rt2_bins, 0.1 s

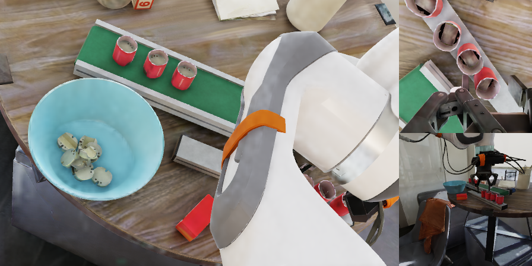R 543 -378 51, -1 -1 -100, -49 87 0, 55. Camera 298 0 711, 40 -34 -85, -14 -94 31

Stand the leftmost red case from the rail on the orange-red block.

0 128 128 128 128 128 128 99
